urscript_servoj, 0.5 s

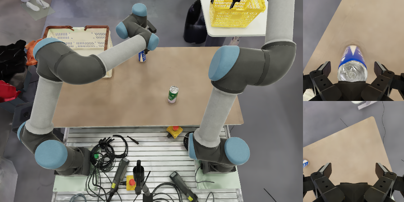R joints -190 -63 45 -72 -90 13, 678 -393 423, -1 1 -100, -40 -92 0, 85. L joints -220 -46 64 -108 -90 17, 677 17 111, 0 0 -100, -84 -54 0, 84. Camera -149 -22 1045, 43 -1 -90, -2 -100 1
servoj([-3.3229, -1.0998, 0.7928, -1.2567, -1.5678, 0.2341]) # right
rq_move(0) # right
servoj([-3.8373, -0.8015, 1.1165, -1.8877, -1.5693, 0.3017]) # left
rq_move(3) # left

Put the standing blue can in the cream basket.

servoj([-3.8371, -0.8156, 1.1017, -1.8588, -1.5694, 0.2937]) # left
rq_move(227) # left
